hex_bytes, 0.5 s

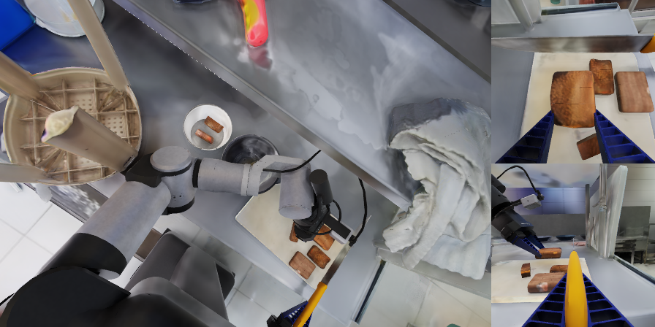R 303 684 -281, 63 -21 75, 76 1 -65, 19. L 346 692 -78, 55 70 -45, -63 0 -78, 50. Camera 760, 18 97 17, 98 -18 0

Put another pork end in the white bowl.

800800800800800800FFF7908B48239679E481D897
